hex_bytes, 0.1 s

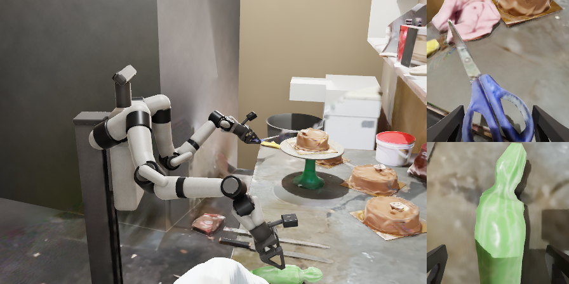R 194 786 1161, 55 84 1, 2 0 -100, 84. L 212 760 2116, 83 53 17, 20 0 -98, 58. Base. Camera 871, 0 34 94, 100 0 0

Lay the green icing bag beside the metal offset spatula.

7D18058797FF7F08140EB80080080080080080085D800800800
